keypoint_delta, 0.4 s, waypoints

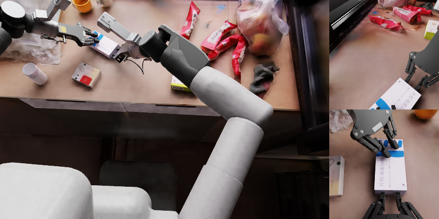R -174 740 465, -57 74 37, 54 0 84, 20. L -259 721 516, 74 64 21, 27 0 -96, 21. Camera 758, 1 95 31, 100 -1 0

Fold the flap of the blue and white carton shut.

R497503501498501496503501503 L500500500498500505501500496
